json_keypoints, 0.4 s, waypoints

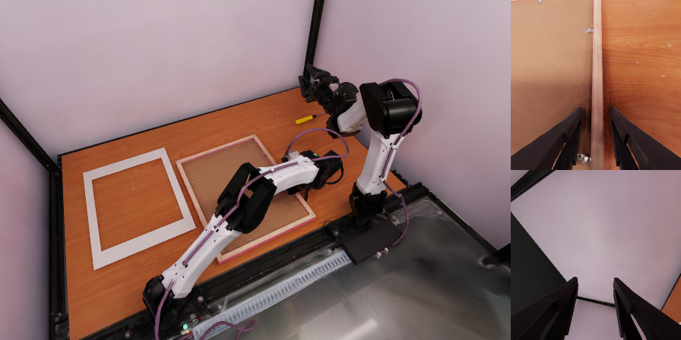R 452 -354 285, 94 15 31, 26 29 -92, 45. L 236 -186 26, 65 3 -76, 1 -100 -3, 35. Camera -250 178 782, 59 -29 -76, -44 -90 0
{"right": {"points": [339.5, -371.6, 247.4, 443.6, -362.9, 314.8, 460.5, -344.3, 255.1]}, "left": {"points": [157.7, -189.7, 117.4, 236.0, -213.9, 25.5, 235.4, -158.9, 27.1]}}

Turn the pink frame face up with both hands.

{"right": {"points": [339.5, -371.5, 247.3, 443.5, -362.7, 315.1, 460.6, -344.0, 254.7]}, "left": {"points": [157.7, -189.6, 111.6, 235.9, -214.1, 19.7, 235.5, -158.6, 21.3]}}
